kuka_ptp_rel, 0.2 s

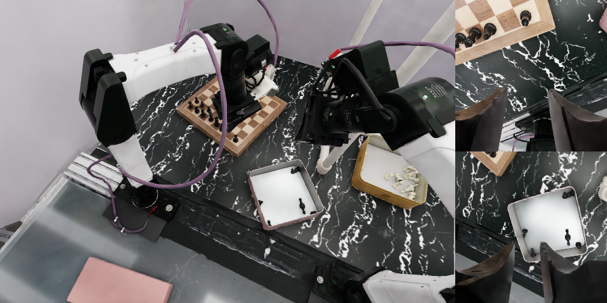R joints 49 84 93 -66 3 28, 220 -48 262, 42 38 -83, 39 -90 -21, 28. L joints -30 95 87 -74 0 8, 255 158 160, 13 -10 -99, -63 -78 -1, 45. Camera -120 -10 712, 45 20 -87, 42 -91 1

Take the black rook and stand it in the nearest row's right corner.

R: GRIP(27.4)
L: GRIP(45.0)
